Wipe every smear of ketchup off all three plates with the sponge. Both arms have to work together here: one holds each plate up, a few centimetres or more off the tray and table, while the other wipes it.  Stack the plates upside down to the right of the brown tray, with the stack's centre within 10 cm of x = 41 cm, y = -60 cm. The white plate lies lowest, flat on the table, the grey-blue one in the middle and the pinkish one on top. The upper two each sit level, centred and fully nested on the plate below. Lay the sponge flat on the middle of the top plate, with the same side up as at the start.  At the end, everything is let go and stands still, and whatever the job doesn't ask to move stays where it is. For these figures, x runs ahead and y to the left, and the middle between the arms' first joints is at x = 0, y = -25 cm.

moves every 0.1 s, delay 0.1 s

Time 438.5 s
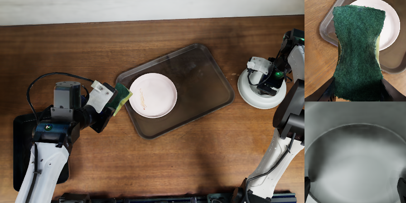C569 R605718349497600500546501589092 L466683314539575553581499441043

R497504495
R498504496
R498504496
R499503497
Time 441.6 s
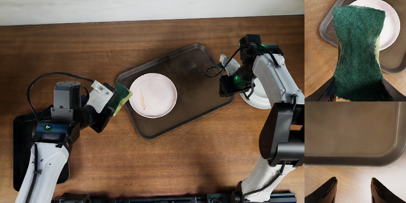C569 R555705332477597501595522523036 L466683314539575553581499441043

R425492488499553515500
R428494487498552515500
R438497491497547514500
R447501494497541512500
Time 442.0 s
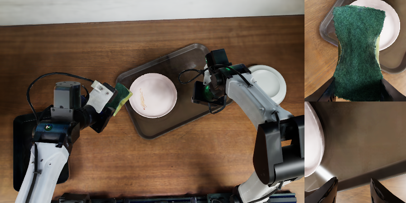C569 R531709327470595513592532480035 L466683314539575553581499441043

R461506501498532509500
R470510505499524507500
R483504509501516505500
R492501507500510502500
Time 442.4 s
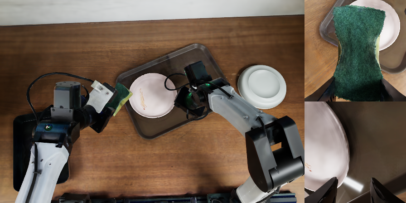C569 R520714326466592519582538457035 L466683314539575553581499441043

R497496507501506501500
R496493509502503500500
R496493509503501500500
R496493509503501500500
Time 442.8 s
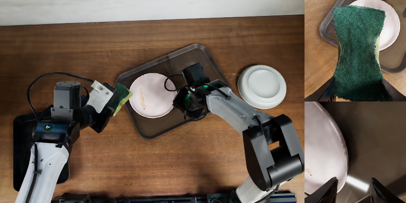C569 R520715325467593518580537452035 L466683314539575553581499441043

R496492509503501501500
R497492509503500501500
R497492509503500501500
R497494506
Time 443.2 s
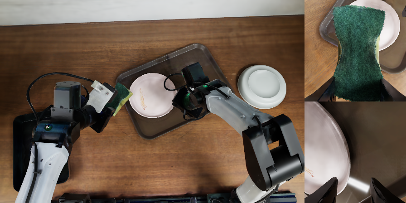C569 R520714327467592520579538452035 L466683314539575553581499441043

R499497503
hold
hold
R497508503
R494517504502500501500
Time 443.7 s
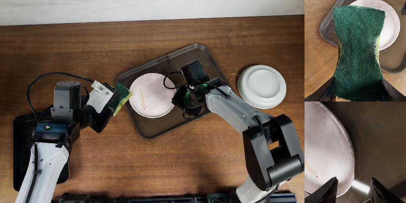C569 R519714328467592522579540453035 L466683314539575553581499441043

R494523502
R497526495
R501524490495500498500
R503520488495500498500
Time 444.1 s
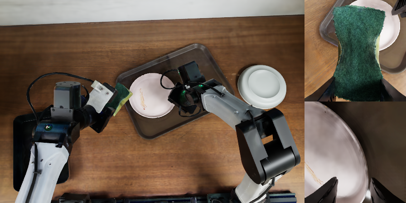C569 R516718332465590525578543455035 L466683314539575553581499441043

R504514489496500499500
R504511490497500499500
R504511489496500499500
R504511489496500499500
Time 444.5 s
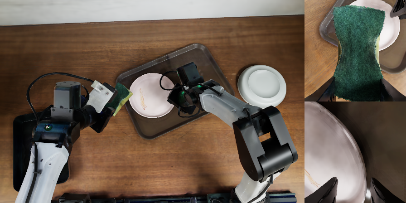C569 R516719332465590525579543455035 L466683314539575553581499441043

R504511488496500499500
R504509491497500499500
R502505495
R500501498
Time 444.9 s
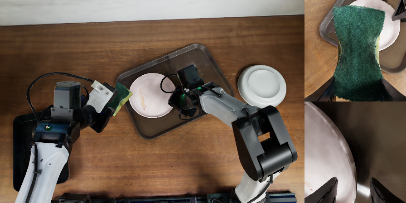C569 R517722330466591522579541454035 L466683314539575553581499441043

hold
hold
R499503500499500500489
R497506501500500500489
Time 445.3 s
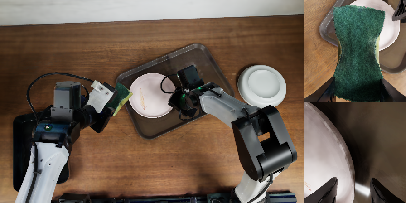C569 R517722329466592522579540454029 L466683314539575553581499441043

R497506501500500500482
R498504500500500500486
R499502500500500500483
R500501500500500500488
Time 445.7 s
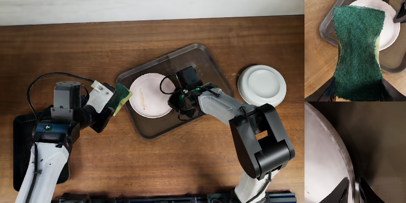C569 R516723330466591522579541454004 L466683314539575553581499441043

hold
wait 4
R497483508503500502497
R494466515507500503497
R495451515507501503497
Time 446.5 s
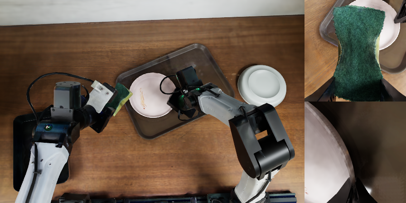C569 R516723329466592521579540453003 L466683314539575553581499441043

R496437516508501504497
R499429522510498504497
R504429525510494504497
R515446531508485502497 L521498512500501501490
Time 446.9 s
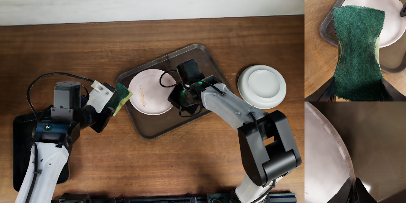C569 R517710330467592519580538454003 L466683314539575553581499441043

R525461538506477501497 L543496525499502502490
R531475539504469501497 L558493537498502502490
R532488533501464501497 L559492542498500502490
R532486534503460503497 L558491543499499502490
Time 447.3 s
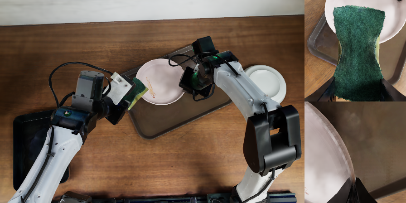C569 R529704338466594506589534469003 L483682322541577548577499436043

R530477541507459505497 L558491544499499503490
R518476535511469506497 L560491544499499503490
R506482523511480506497 L560493542499499503490
R498486510508488505497 L539496528
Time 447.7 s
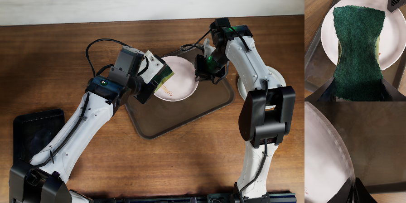C569 R537701348464593498593536497003 L504679336541579545574499433043

R497488506505493505497 L518499515
R497489505503496504497 L503500507500497501490
R497490505503498504497 L503499506
R497492505503499503497 L503500505
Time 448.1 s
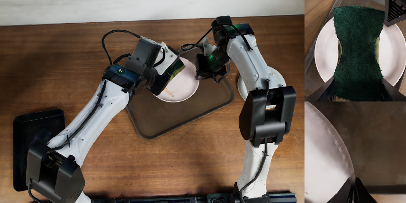C569 R537700348462592497592538503003 L507679338540579546576500434043

R498495503 L503502504
R500495503 L503502502
R500496503 L502502500
R501497502
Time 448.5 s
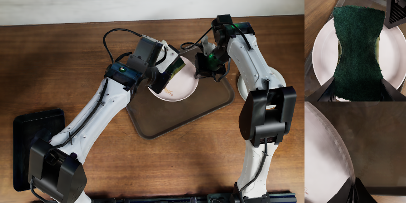C569 R536699348460592498592540504003 L508679340539580546576500435043

R501498501
R501498501
R502498501
R501499501
R501498501
R501499500
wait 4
L506525495498492502490
L512551491495484504490
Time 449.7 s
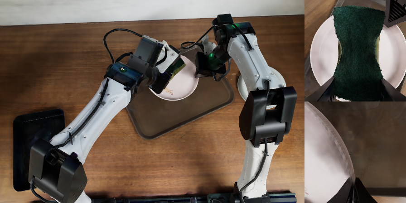C569 R536699349460592498592540504003 L509679340539579548577501436043

L509565487493482505490
L499568488492482506490
L491556493495484504490
L490545495498486503490
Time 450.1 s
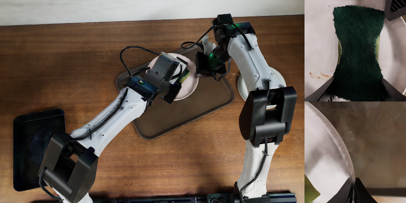C569 R536699349460592498592540504003 L515696337531581550585500447043

L487533495498495503490
L483525495498502504490
R499498499 L480513502499513504490
R499498499 L480504508500522503490
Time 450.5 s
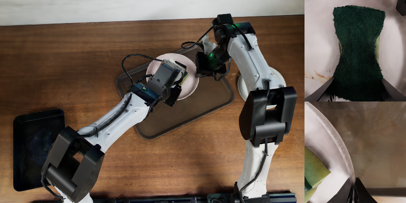C569 R537699349462592499592538504003 L515699338531580551585501447043

R498498499 L478503513500528502490
R498498498 L479503515500531502490
R498498498 L486506513499528501490
R499498498 L498507508499526499490
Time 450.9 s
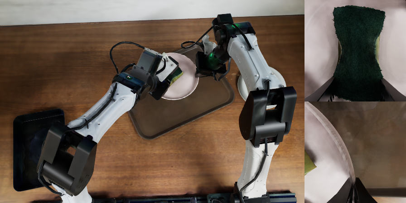C569 R536699349461592499592539503003 L507699343541581542570501429043

R499498498 L505506495498515498490
R498498499 L505505486497504498490
R497499499 L506505481497490498490
R497499499 L508506478497480498490
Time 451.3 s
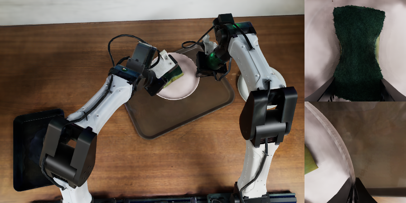C569 R537699349462592499592538504003 L508699344545580539565501424043

R496499499 L509505476496473499490
R495498501 L506504477496468499490
R496498501 L500505481497471500490
R497498501 L495506483498475501490
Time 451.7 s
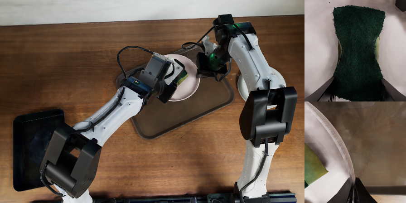C569 R537699348462592498592538505003 L514699339534580550581501442043

R498498502 L487507486498487502490
R499499502 L482507488498497502490
L479500498500511501490
L479493506502521501490
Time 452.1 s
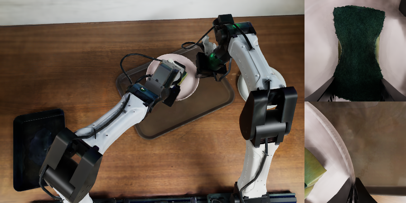C569 R536699348459591498591541504003 L513698338531579553585502447043

R502500501 L479502511500528501490
R502500500 L482510513498532502490
R503500500 L491511511498529501490
R503502500 L499512508498526499490
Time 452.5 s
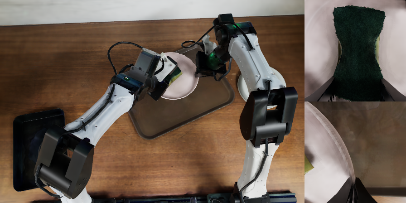C569 R536698349460591499591540502003 L506698343542580543570502429043

R502501500 L502492501499518499490
L501472499502512498490
L506454496503500497490
R502502500 L510441494503491497490
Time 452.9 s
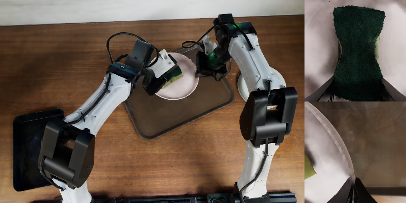C569 R536698349459591499591541503003 L506695343545582535561500420043

R502502501 L493447480503484497490
R502502500 L476455467504481497490
R502502500 L450472458503482497490
R502502501 L436489456502484497490
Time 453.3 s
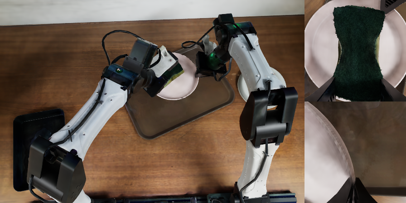C569 R536698349459591499591541504003 L503681334542580543571501429043

R502502501 L427502459503488496490
R502502501 L423506461504490496490
R501501500 L425507459505494495490
R501501500 L431507457506499494490
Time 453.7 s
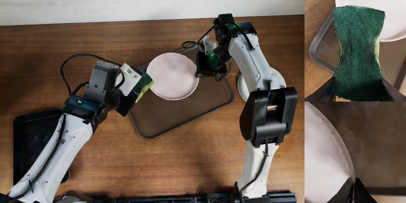C569 R536698349460592499592540504003 L476682322536577552582501443043

L459505469505503495490
L488503480503507497490
L505505488500508498490
L505507490499506498490
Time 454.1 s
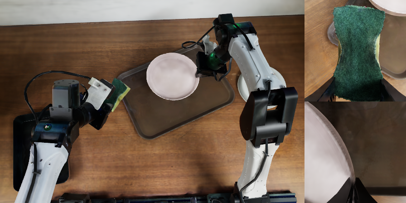C569 R537698349461592499592540504003 L465681317537574557583501444043

L503507491499504498490
L503507491499503498490
L502504493
L500500497
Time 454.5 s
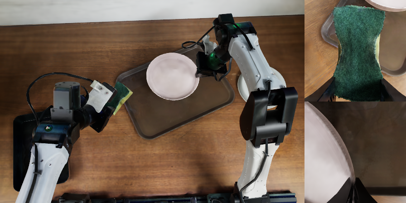C569 R537698349461592499592540504003 L466683314540574554581500441043

hold
hold
hold
hold
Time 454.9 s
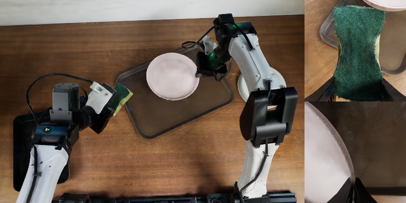C569 R537698349461592499592540504003 L466683314541573554581499441043

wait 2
R518485503506496489497
R535469506513492477497
R549455511520488468497
R557447513524487464497
R561447513524486461497
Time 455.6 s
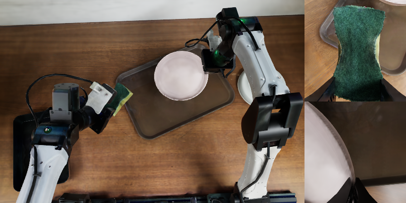C569 R547688350483598510597515516003 L466683314541573554581499441043

R563452511522486459497
R564461513521487458497
R566470509519488457497
R568484504516489456497
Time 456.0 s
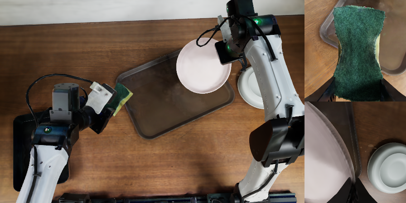C569 R563672356515591539592473528003 L466683314541573554581499441043

R571492502515490455497
R572498499513491454497
R570502496510491454497
R568506494508492454497
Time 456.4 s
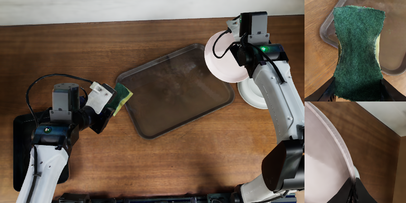C569 R582668362541562566570431521003 L466683314541573555581499441043

R565509493507492455497
R559515491504493457497
R552521491501494460497
R539530493498493466497
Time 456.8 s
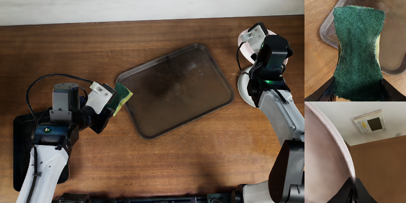C569 R603664363557521580533406501003 L466683314541573555581499441043

R530544497495493471497
R520558497492493477497
R514560495493493481497
R503553494493495488497
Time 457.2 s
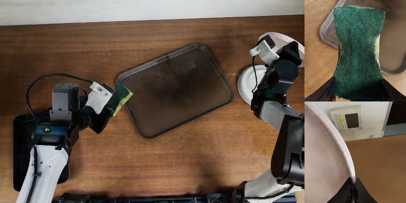C569 R612672362556499583505400496003 L466683314541573555581499441043

R496547493491496494497
R493539492493498498497
R494533492496499500497
R497535493495500501497
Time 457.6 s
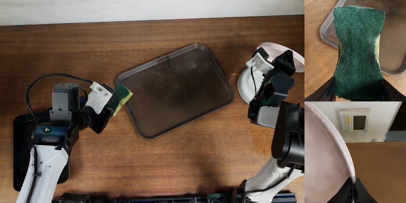C569 R612680361554499584500400499003 L466683314541573555581499441043

R499537494495500501497
R499530494496500501497
R499524495495500501497
R499519494496500501514
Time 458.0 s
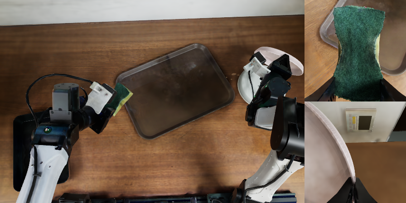C569 R612685360553499585500400499003 L466683314541573555581499441043

R499518495496500501511
R499519495496500501507
R499519494496500501500
R499517495496501501500
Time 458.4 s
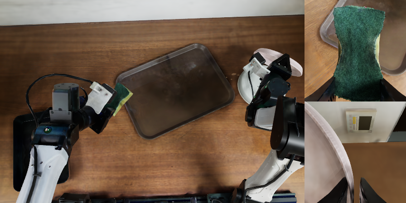C569 R611687360553500585500400501014 L466683314540573555581499441043

R499511497497501501500
R495500492499501501514
R491493486501500501514
R486494480500500502518
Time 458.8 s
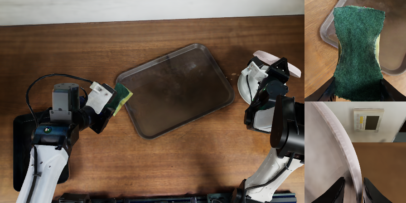C569 R610692357553506585501400506026 L466683314540573555581499441043

R484490477500501503512
R484497475496502506511
R484507474492502509506
R487512476490503512500
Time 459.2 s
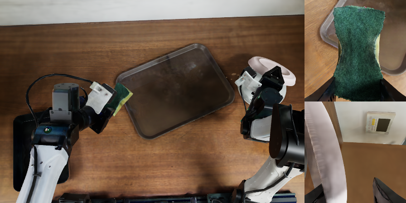C569 R604697348551519584506402518043 L466683314540573555581499441043

R488515479489503513500
R492507490491503514500
R494500499492503514500
R491501494494503513500
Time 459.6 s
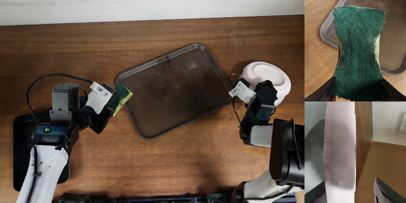C569 R600709340548547574521412543043 L466683314540573555581499441043

R487501489496502511500
R482497482498501509500
R480494477500501507500
R482479484501501507506
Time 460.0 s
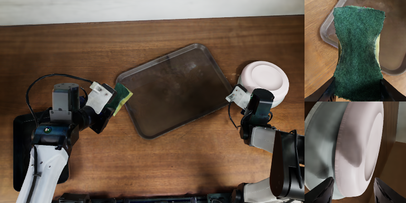C569 R595712333543559569529419551043 L466683314540573555581499441043

R486469492500502508506
R498470501489503513519
R506471511479504518516
R513467529478503521519
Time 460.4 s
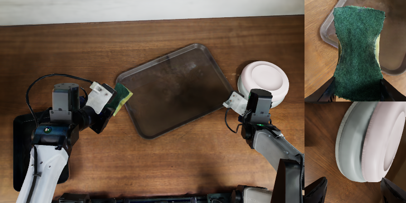C569 R592711326535580548539440570064 L466683314540573555581499441043

R517468542480503522513
R520478549479502523515
R521486551479501523510
R520494549482500521511
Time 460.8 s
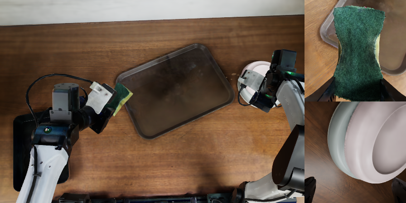C569 R599705336515598514554480582085 L466683314540573555581499441043

R518499545485499518507
R512507533491499513505
R508514525497499508500
R503508512499499505500
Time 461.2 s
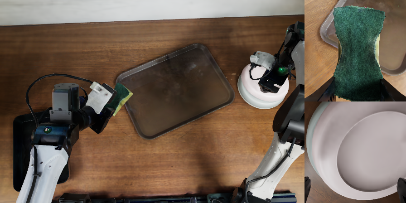C569 R604709347499600497556503583092 L466683314540573555581499441043

R502499507501499503500
R503493505
R503492504
R503493503
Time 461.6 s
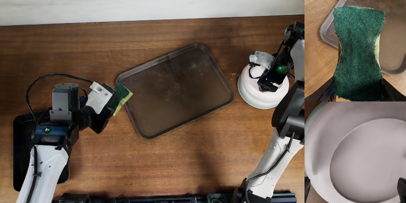C569 R604711348497600496555505583092 L466683314540573555581499441043

R503493503
R503494503
R502496502
R500498501
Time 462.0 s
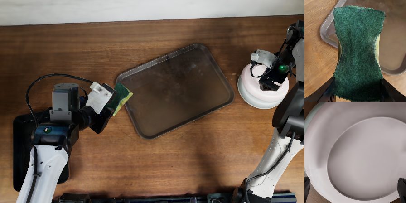C569 R605709349497600498555503583092 L466683314540573555581499441043

hold
hold
R503503506500495500500
R506505512500489499500
R508509516501485499500
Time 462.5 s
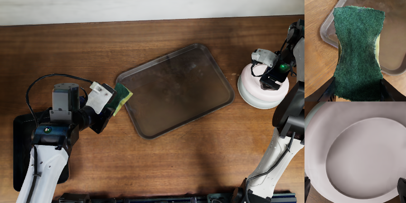C569 R605708351497600499552502586092 L466683314540573555581499441043

R508512515500483499500
R504518504497487500500
R499523495495492501500
R498516492497496500500
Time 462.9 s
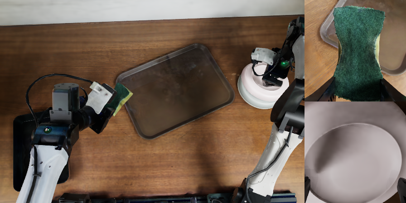C569 R607712354497600498540503592092 L466683314540573555581499441043

R497509491499498500500
R497507491
R496508488
R495510485
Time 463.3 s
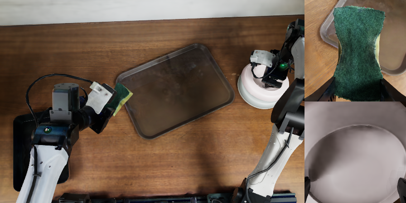C569 R607713354498600499538501592092 L466683314540573555581499441043

R495511483
R493511483
R492509484
R496503490
